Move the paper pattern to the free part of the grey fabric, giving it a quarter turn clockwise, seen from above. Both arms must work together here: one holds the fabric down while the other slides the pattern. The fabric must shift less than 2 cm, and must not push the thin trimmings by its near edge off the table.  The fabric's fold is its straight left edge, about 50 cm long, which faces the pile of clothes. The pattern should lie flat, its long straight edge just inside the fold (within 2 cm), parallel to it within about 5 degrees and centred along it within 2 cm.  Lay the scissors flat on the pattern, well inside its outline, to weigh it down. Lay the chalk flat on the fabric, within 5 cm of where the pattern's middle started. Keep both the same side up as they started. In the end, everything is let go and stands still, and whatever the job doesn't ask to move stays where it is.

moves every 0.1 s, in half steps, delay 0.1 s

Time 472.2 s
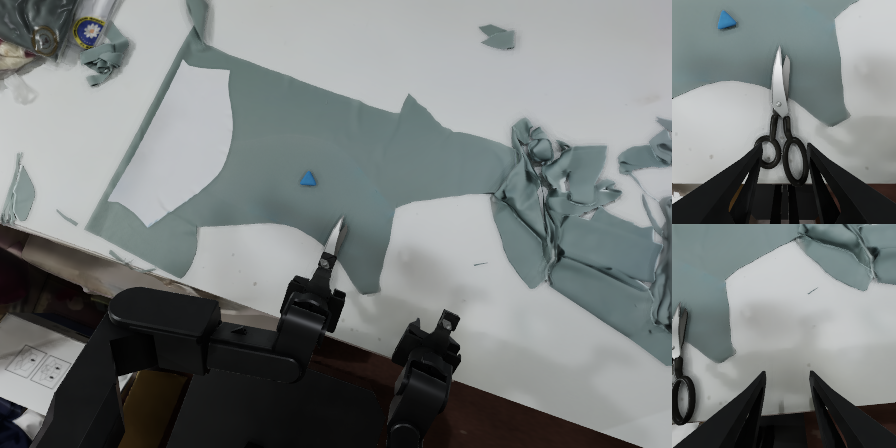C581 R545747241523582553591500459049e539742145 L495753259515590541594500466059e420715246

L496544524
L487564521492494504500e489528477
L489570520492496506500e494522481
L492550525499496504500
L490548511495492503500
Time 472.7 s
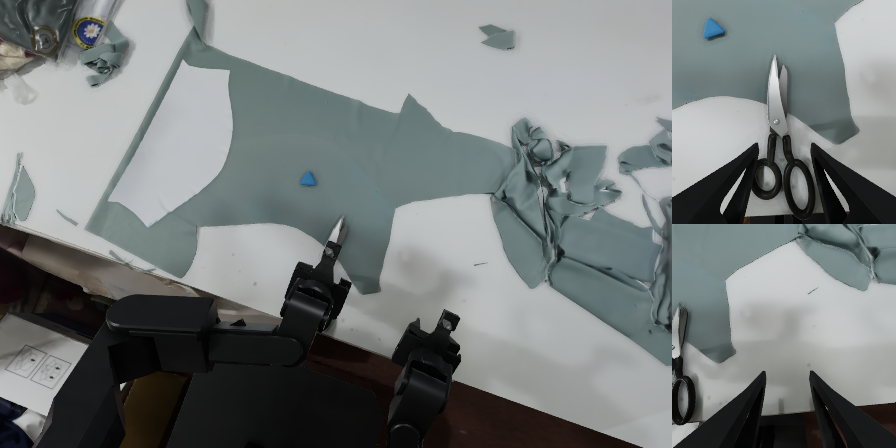C581 R545747241523582553591500459049e539742145 L496760267517589542593500463059e418718244

L492542498492494504500
L496534494492496504500
L500522494494498500500
L501518490494498500500
L497520489494496500500
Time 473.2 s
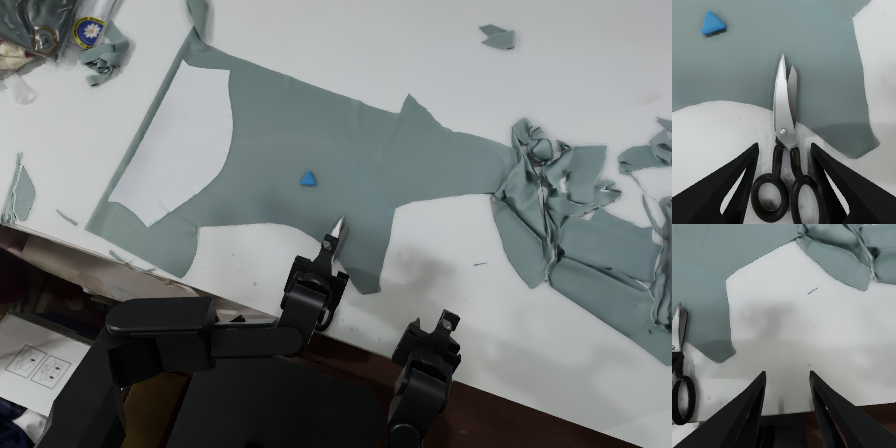C581 R545747241523582553591500459049e539742145 L495763269516589542593500464059e418720242

L497520489494496500500
L498520487493498502500
L500518487493498502500
L501512492
L500508494
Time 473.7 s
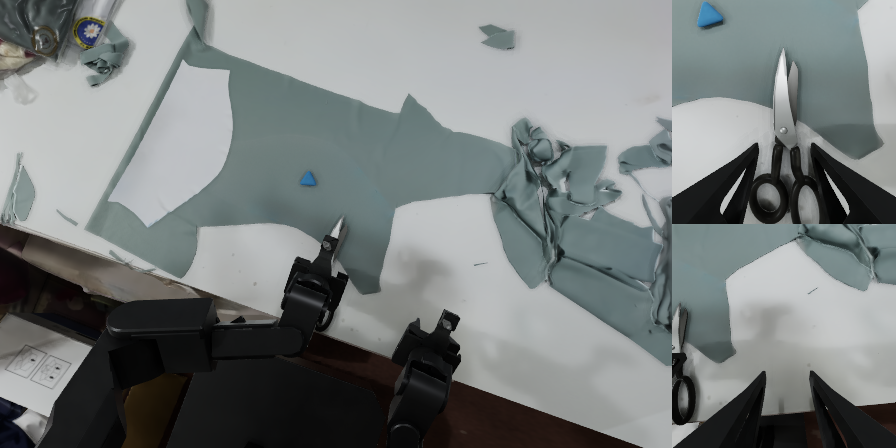C581 R545747241523582553591500459049e539742145 L495765267515590540594500465059e418721241

L499504497
hold
hold
hold
L500500500500500500460
L500500500500500500460
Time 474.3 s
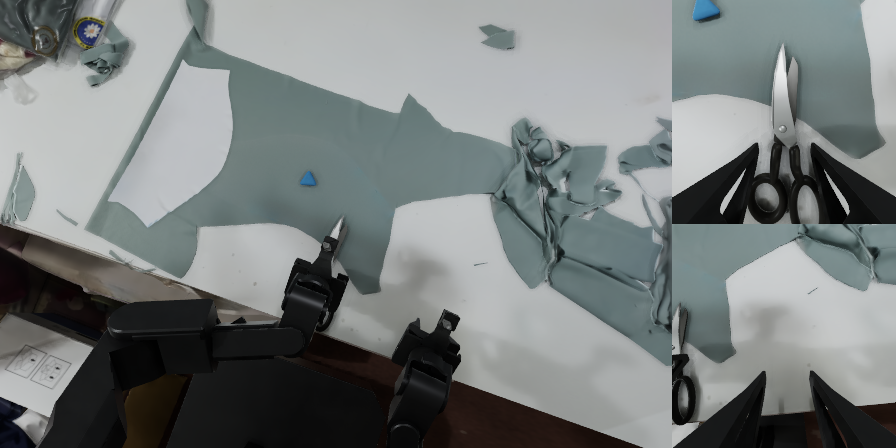C581 R545747241523582553591500459049e539742145 L495765267515591540594500465045e418721241

L500500500500500500470
L500500500500500500486
L500500500500500500486
L500500500500500500486
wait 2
L500488500
L500476500
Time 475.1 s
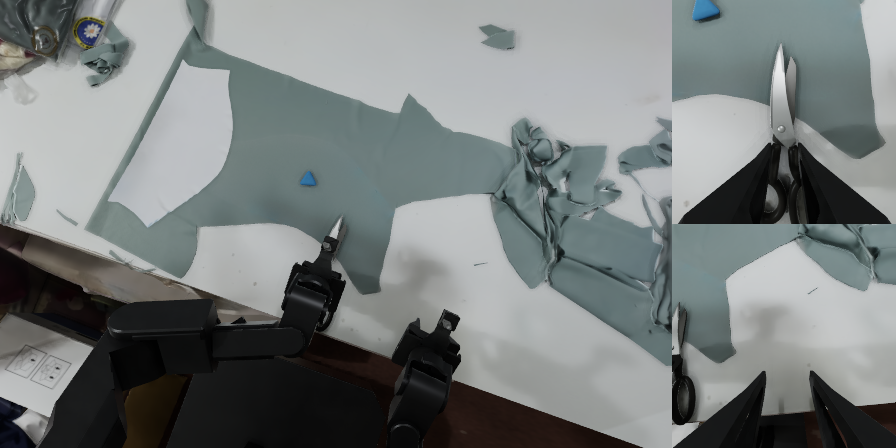C581 R545747241523582553591500459049e539742145 L495765267514591539594500466030e418720242

L498444508
L491418514
L464412558512506496490
L432428591512506496490
L397464601e393454532
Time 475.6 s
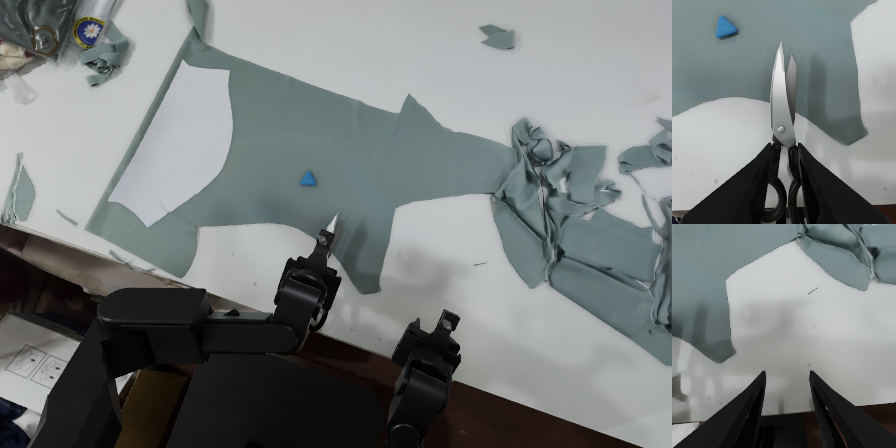C581 R545747241523582553591500459049e539742145 L488756271514592535593500464030e411714247

L396472607507498498490e394456522
L405462610511500497490
L408464607508500496490
L401472609507498498490
L391476616508494501490
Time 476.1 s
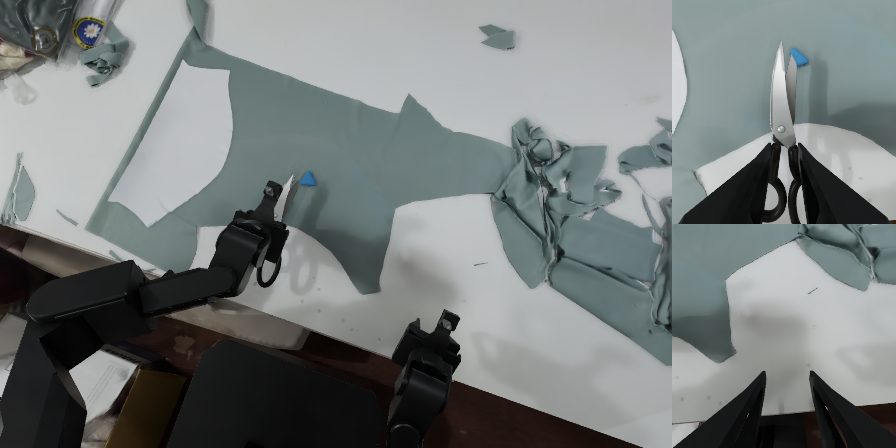C581 R545747241523582553591500459049e539742145 L466755293517592535592498460030e389707249

L386474616508494502490
L389474615506494502490
L390472618508494501490
L386472616508494501490
L383474613506494502490
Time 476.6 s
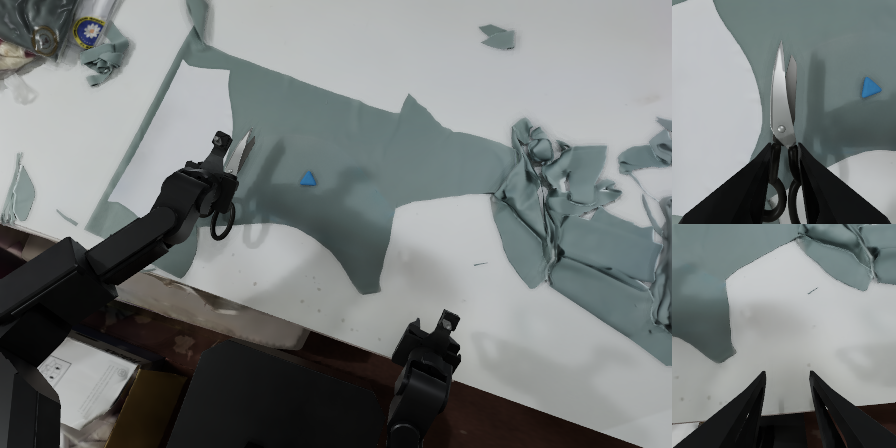C581 R545747241523582553591500459049e539742145 L442755315518592536591498459030e376699249

L382472617505492504490
L390482609506490502490e499468515
L396494600506490502490e511476516
L429524563502492501490
L470540534502494501490
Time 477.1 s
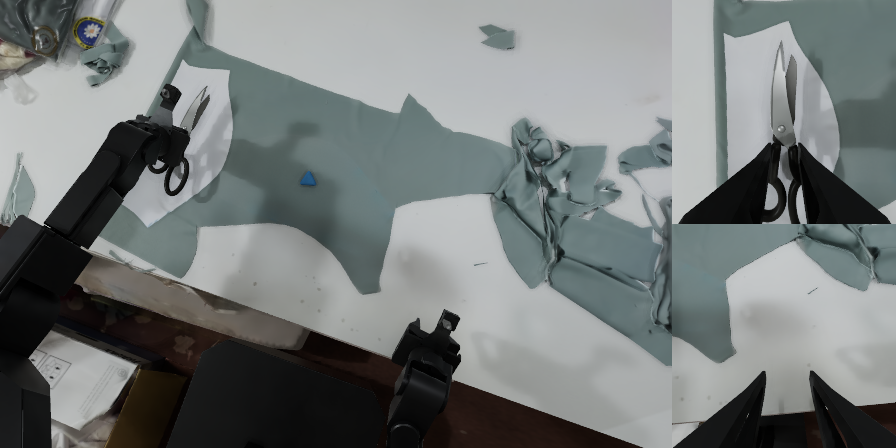C581 R545747241523582553591500459049e539742145 L418758336516591537592499462030e375694251

L501534515
L508530507
L499518504
L490508505
L491500508
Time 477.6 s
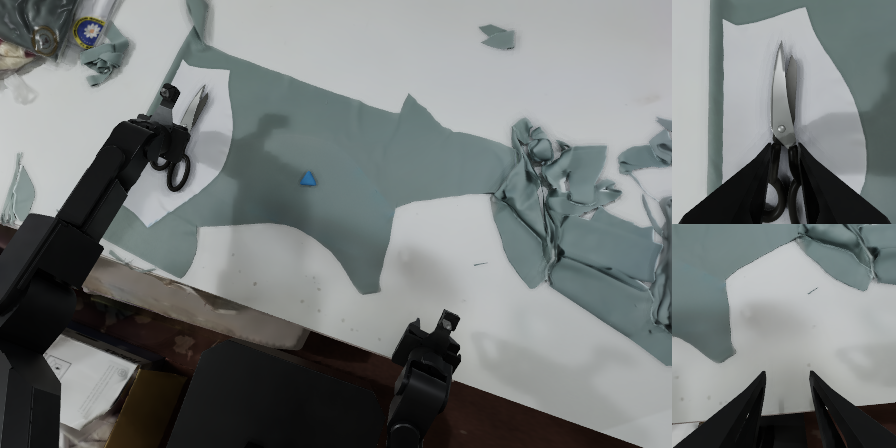C581 R545747241523582553591500459049e539742145 L420764338518590538592498461030e379695253

L492498506
L492496506
L494496506
L494496506
L492496506
L493500502
L493500502
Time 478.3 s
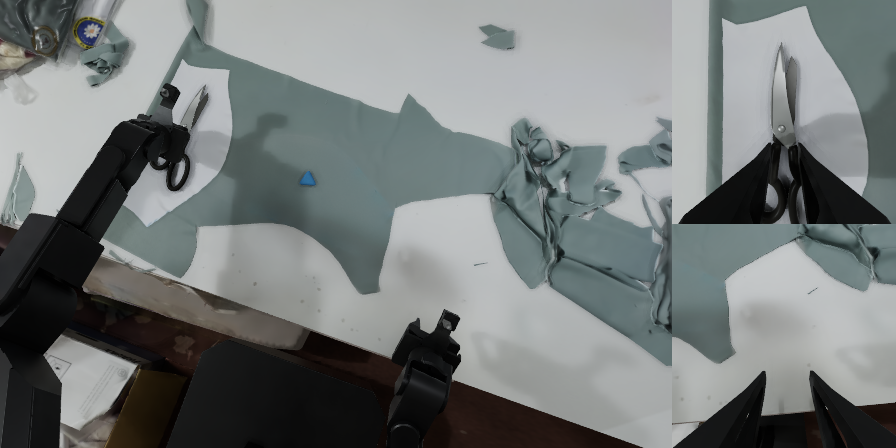C581 R545747241523582553591500459049e539742145 L420764338518591539592499461030e379695253

L494500500
L494500500
hold
hold
L500496500500498500516
L500494500500498500516
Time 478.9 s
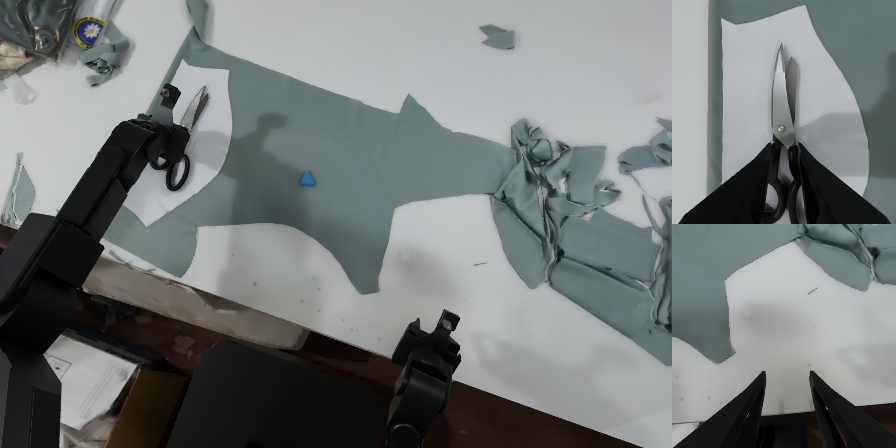C581 R545747241523582553591500459049e539742145 L420764338517591539592499462032e379695253

L504480501503502499513
L506466502505502497500
L504432495510502495500
L509402486516504490500
L505404439523508487500
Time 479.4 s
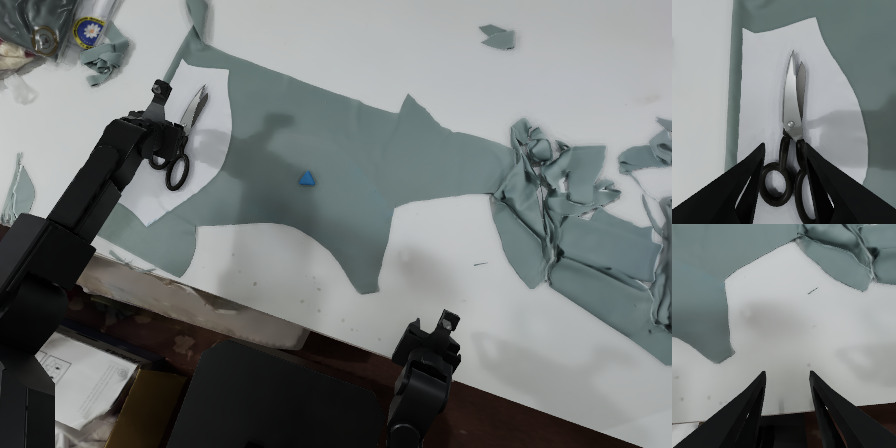C581 R545747241523582553591500459049e539742145 L416755338515589544593502464045e371694249

L498426392523508487500
L495454355521512488500
L500452346523512487500
L508450379519512487500e417502412
L515460410514512490500e445500436
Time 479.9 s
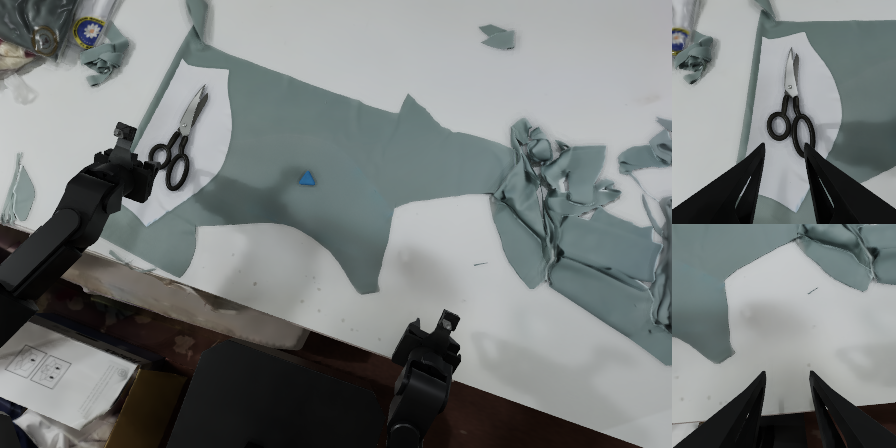C581 R545747241523582553591500459049e539742145 L409746313520580557593502464045e350694233

L520470458509506492500
L521478482504506495500
L511480497504504495500
L508482496
L505484497
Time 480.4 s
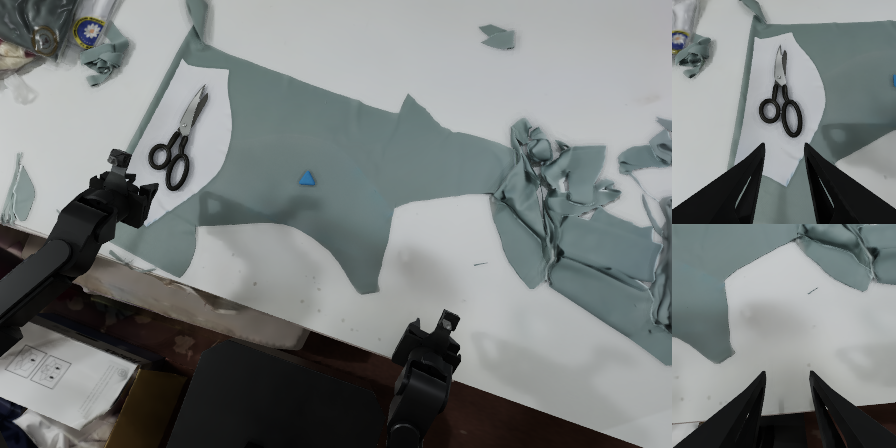C581 R545747241523582553591500459049e539742145 L411744308523578559593501463045e345694227

L506484496
L508490494
L506496496
hold
hold
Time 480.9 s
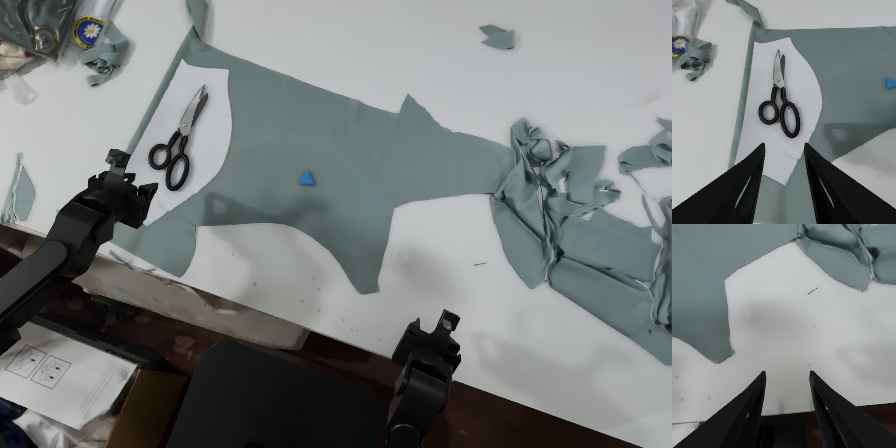C581 R545747241523582553591500459049e539742145 L411742307525577559592500462045e344694227

hold
hold
hold
hold
hold
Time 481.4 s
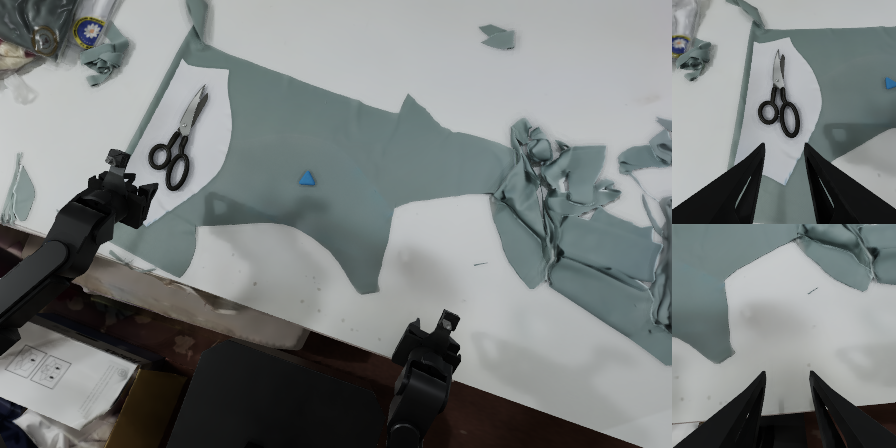C581 R545747241523582553591500459049e539742145 L411742307525577559592500462045e344694227

hold
hold
hold
hold
hold
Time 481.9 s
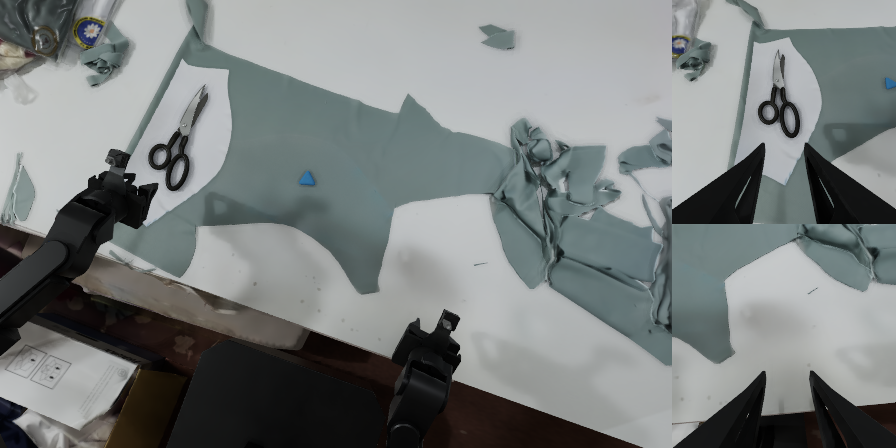C581 R545747241523582553591500459049e539742145 L411742307525577559592500462045e344694227

hold
hold
hold
hold
hold
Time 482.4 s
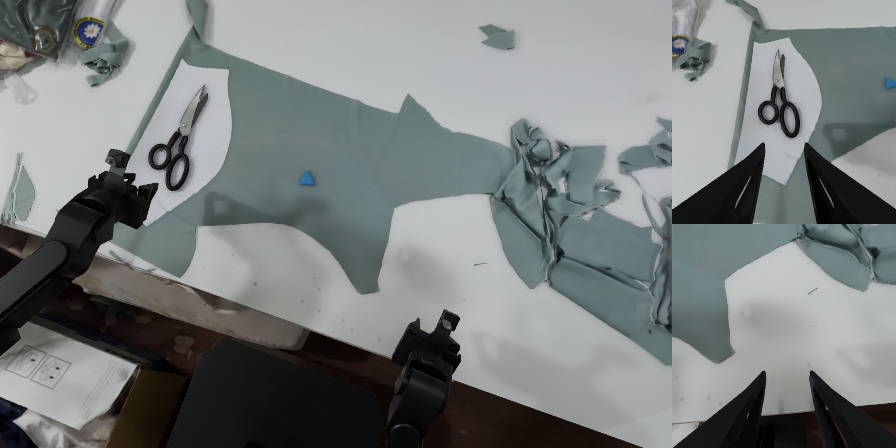C581 R545747241523582553591500459049e539742145 L411742307525577559592500462045e344694227

done
